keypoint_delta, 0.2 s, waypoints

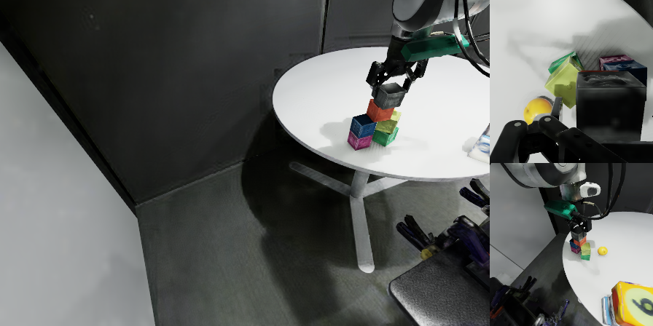R 381 420 663, 0 100 0, -99 0 -13, 88. Camera 614, -8 70 71, 99 11 0

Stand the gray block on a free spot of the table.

R500506502501500499501500496
